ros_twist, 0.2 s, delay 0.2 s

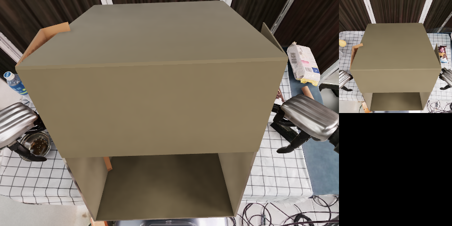R 371 -267 383, -13 62 -78, 82 51 27, 105, tips -18 63 141, -24 158 141, -27 81 82, -41 81 70, -57 80 61. L 367 257 381, -3 -50 -86, 83 -49 25, 102, tips -17 61 142, -10 153 146, 9 80 89, 27 80 84, 43 78 76. Camera 207 -32 882, 40 1 -92, -2 -100 -2

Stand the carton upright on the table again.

right_twist: {linear: {x: -0.028, y: -0.001, z: 0.009}, angular: {x: 0.00, y: 0.01, z: 0.04}}
right_gripper: {position: 0.106}
right_thumb: {thumb_x: 0.000, thumb_y: 0.000, thumb_z: 0.000}
right_index: {index_x: 0.000, index_y: 0.000, index_z: 0.000}
right_middle: {middle_x: 0.000, middle_y: 0.000, middle_z: 0.000}
right_ring: {ring_x: 0.000, ring_y: 0.000, ring_z: 0.000}
right_little: {little_x: 0.000, little_y: 0.000, little_z: 0.000}
left_twist: {linear: {x: -0.023, y: 0.000, z: 0.008}, angular: {x: -0.01, y: 0.05, z: -0.04}}
left_gripper: {position: 0.103}
left_thumb: {thumb_x: 0.000, thumb_y: 0.000, thumb_z: 0.000}
left_index: {index_x: 0.000, index_y: 0.000, index_z: 0.000}
left_middle: {middle_x: 0.000, middle_y: 0.000, middle_z: 0.000}
left_ring: {ring_x: 0.000, ring_y: 0.000, ring_z: 0.000}
left_little: {little_x: 0.000, little_y: 0.000, little_z: 0.000}
